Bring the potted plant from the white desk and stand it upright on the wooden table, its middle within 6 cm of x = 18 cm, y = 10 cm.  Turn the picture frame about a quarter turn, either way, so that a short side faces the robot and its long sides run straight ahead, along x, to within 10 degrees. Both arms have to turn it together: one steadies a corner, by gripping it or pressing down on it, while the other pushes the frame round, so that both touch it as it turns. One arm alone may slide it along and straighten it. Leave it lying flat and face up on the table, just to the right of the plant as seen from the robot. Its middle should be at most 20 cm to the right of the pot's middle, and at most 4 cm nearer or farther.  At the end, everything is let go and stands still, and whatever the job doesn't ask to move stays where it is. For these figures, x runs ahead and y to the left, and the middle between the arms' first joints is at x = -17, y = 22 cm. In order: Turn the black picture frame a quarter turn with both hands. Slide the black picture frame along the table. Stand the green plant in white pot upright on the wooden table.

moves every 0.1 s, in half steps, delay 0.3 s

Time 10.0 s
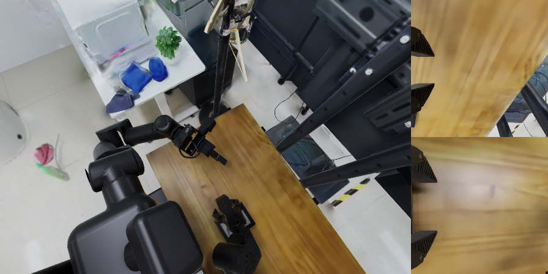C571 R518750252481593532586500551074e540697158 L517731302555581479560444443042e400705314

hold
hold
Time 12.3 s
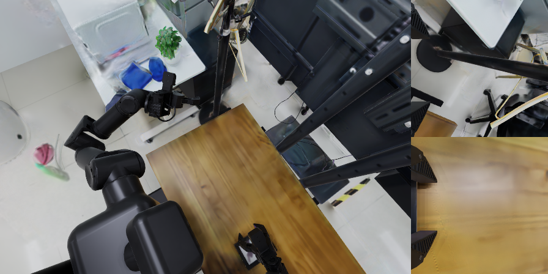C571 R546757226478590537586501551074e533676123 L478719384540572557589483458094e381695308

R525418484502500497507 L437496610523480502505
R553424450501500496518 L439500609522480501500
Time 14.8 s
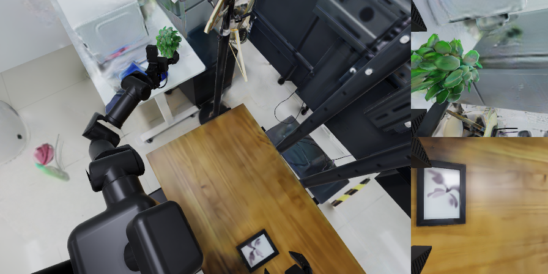C571 R566730204479591536586500550108e536623119 L443722456507535593600500492107e395697320

L502520544
L501518538
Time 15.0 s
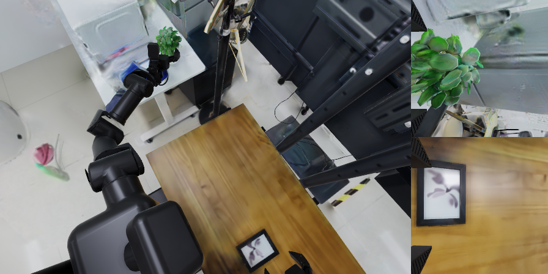C571 R566730204479591536586500550108e536623119 L444724462507536593600500492107e399696324

L502514534
L502508521500500500491
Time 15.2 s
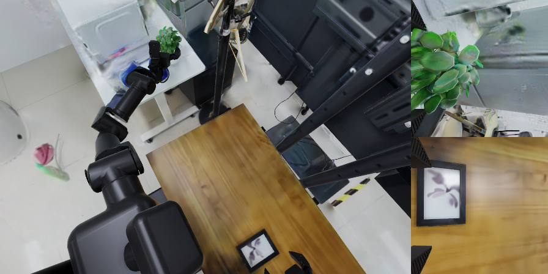C571 R566730204479591536586500550108e536623119 L444726467507536593600500492107e403695327

L500504507500500500491
L499502502500500500482
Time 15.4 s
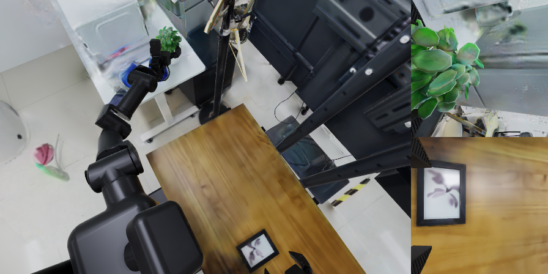C571 R566730204479591536586500550108e536623119 L444728470507536593600500492107e406694330

L502502501500500500486
L502502501500500500481
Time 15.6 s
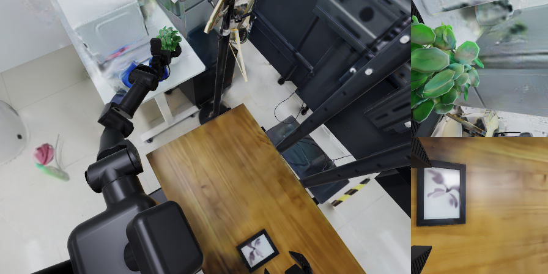C571 R566730204479591536586500550108e536623119 L444728472507536593600500492105e408693331

L502502501500500500486
L499502502500500500474
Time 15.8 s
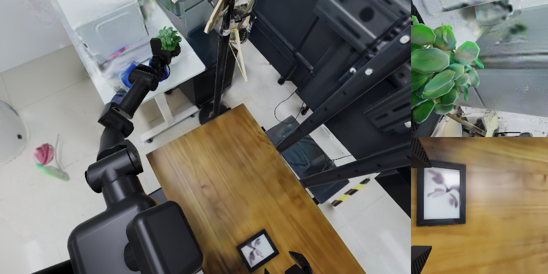C571 R566730204479591536586500550108e536623119 L444728472507536593600500492096e408693331

L499502502499500502474
L500480497499500502474
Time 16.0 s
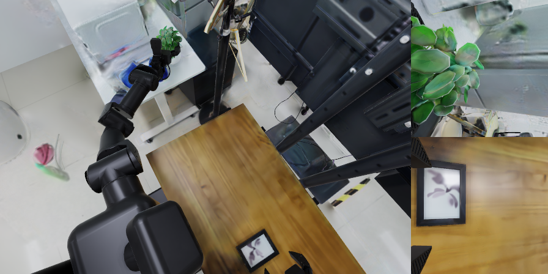C571 R566730204479591536586500550108e536623119 L444728472507536593600500492093e408693332

L500460493
L500446493
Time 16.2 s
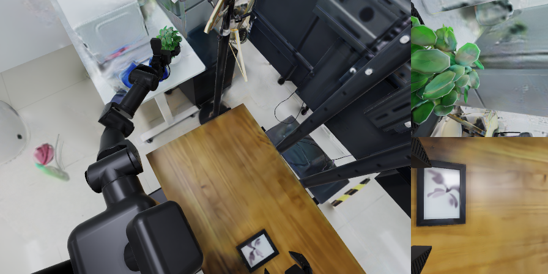C571 R566730204479591536586500550108e536623119 L444728472508536593600500492093e408693332

L501440496
L500460500
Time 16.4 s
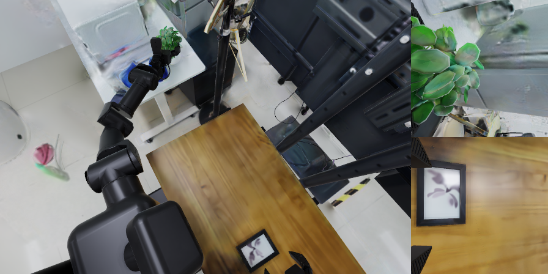C571 R566730204479591536586500550108e536623119 L444728472507537593600500492093e407693332

L500478503
L499490502
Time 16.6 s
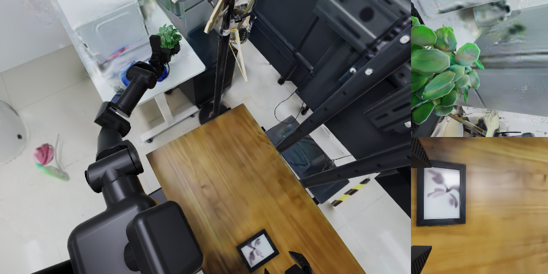C571 R566730204479591536586500550108e536623119 L444723471507537593600500492093e405692331

L499492502
L500490503
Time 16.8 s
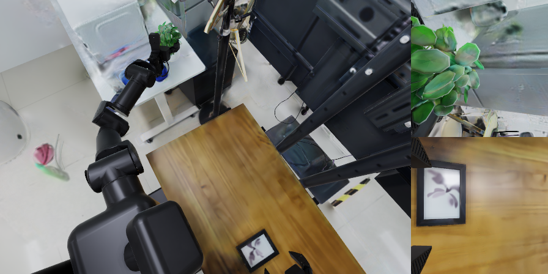C571 R566730204479591536586500550108e536623119 L444720471507537593600500492093e404691331

L500490503
L500492503
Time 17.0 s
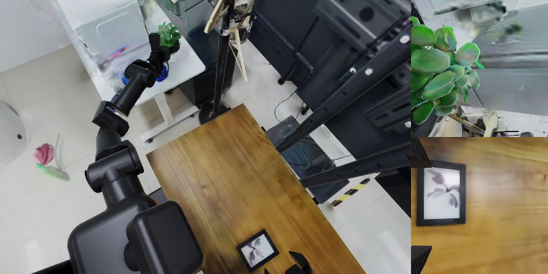C571 R566730204479591536586500550108e536623119 L444720470507537593600501492093e404691331

L500492503
L502494501
hold
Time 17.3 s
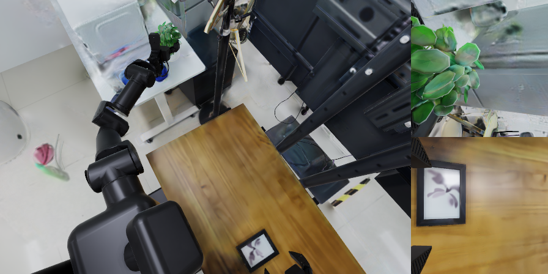C571 R566730204479591536586500550108e536623119 L444720471507537593600500492093e404691331

hold
hold
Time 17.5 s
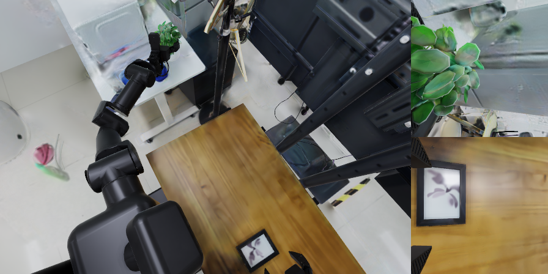C571 R566730204479591536586500550108e536623119 L444720471507536593600500492093e404691331

hold
L508496476500504500490
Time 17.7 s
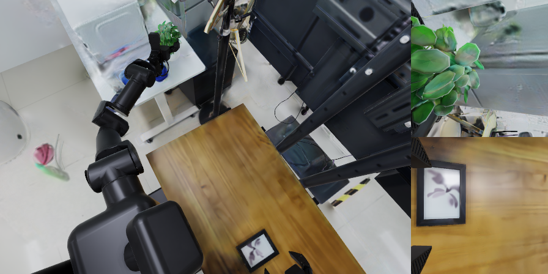C571 R566730204479591536586500550108e536623119 L445719471507536593600500492093e403691331

L518492453500508500490
L531492416500514500490
L540488390500518500490
L548484376500522500490
